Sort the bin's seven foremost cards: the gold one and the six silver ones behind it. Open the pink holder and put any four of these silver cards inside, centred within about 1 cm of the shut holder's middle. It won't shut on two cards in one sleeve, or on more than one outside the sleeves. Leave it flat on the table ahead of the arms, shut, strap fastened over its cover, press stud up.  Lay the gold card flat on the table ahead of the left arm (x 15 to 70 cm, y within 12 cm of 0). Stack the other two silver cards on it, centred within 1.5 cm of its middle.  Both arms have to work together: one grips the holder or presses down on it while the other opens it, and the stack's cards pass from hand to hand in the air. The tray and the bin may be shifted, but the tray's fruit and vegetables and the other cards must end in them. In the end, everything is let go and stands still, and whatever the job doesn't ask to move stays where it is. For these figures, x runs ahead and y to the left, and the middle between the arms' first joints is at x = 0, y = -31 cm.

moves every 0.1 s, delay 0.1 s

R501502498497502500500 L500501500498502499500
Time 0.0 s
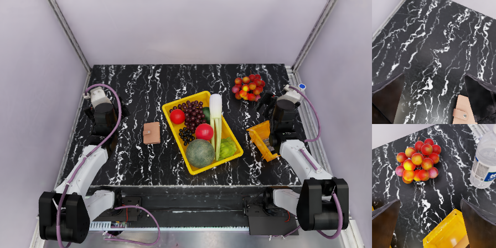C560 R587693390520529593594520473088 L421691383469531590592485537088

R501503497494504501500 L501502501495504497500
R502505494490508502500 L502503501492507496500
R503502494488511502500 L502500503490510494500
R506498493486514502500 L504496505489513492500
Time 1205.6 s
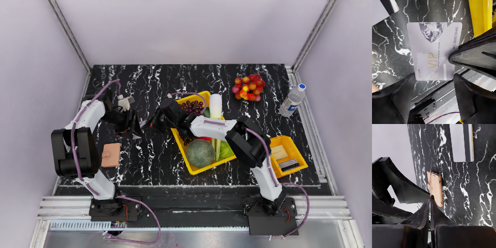C560 R452712371422551535553585494000 L447715363555583511583446490056

hold
L500500500500500500495
L500500500500500500495
hold
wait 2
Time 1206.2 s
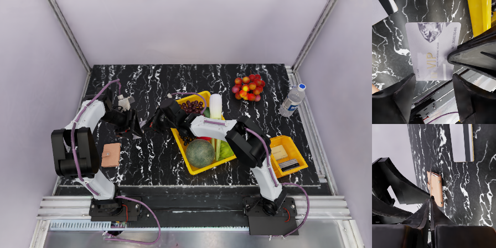C560 R452712371422551535553585494000 L447715363556582511583445489054

hold
L499501500500500501494
L499501500500500501494
L499501500500500501494
L499501500500500501504
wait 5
R500500500500500500514
R500500500500500500509
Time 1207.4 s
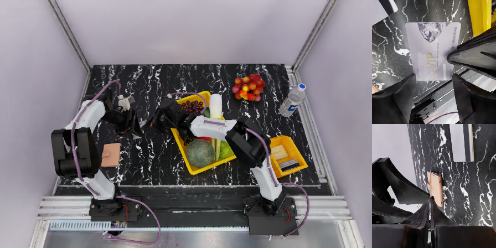C560 R452712371422551535553585494001 L447715363555583511583446489053

R500500500500500500507
L502499500
L504498500
L504497499500501497500
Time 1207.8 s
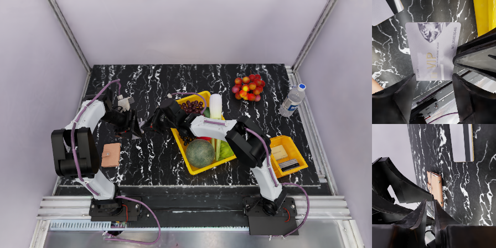C560 R452712371422551535553585494008 L446716363553584511585448490053

L504498499500501497500
R500500500500500500508 L504498499
R500500500500500500508 L504498499
R500500500500500500506 L503498500
L502498499
L501499500
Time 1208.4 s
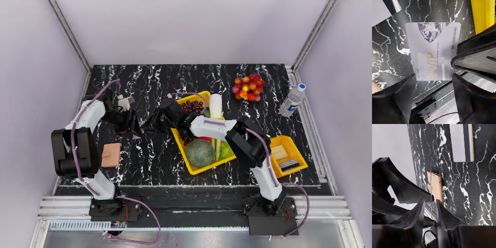C560 R452712371422551535553585494015 L447715363554583511584447489053

hold
R500500500500500500509
R500500500500500500509
R500500500500500500506
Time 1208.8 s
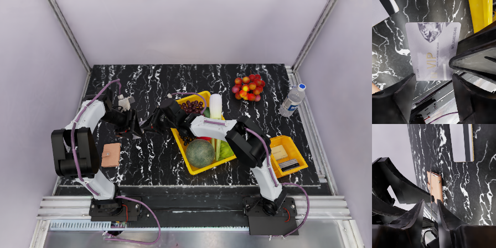C560 R452712371422551535553585494020 L447715363555583511583446489053

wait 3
R503498499
R506497498
R508495496
R510494494
R512490493
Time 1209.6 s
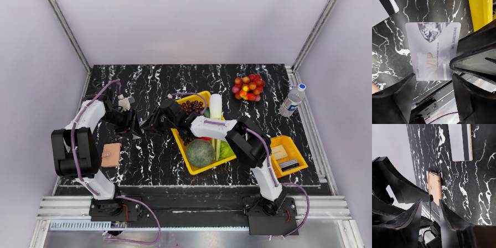C560 R453712371422552535553584494023 L447715363555583511583446488053

R513487494
R517483493
R520481492
R522481492
